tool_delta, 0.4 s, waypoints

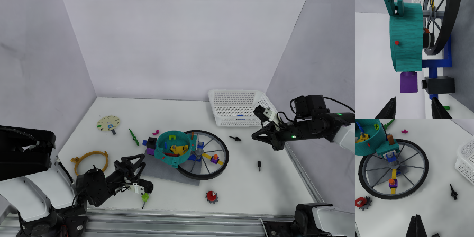R 297 455 425, -61 67 43, 58 0 82, 0. L -120 535 367, 63 8 77, -3 100 -8, 37. Camera 666, 2 66 75, 100 -2 0

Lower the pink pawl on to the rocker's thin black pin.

R500500499500500500500 L499494500503499498499
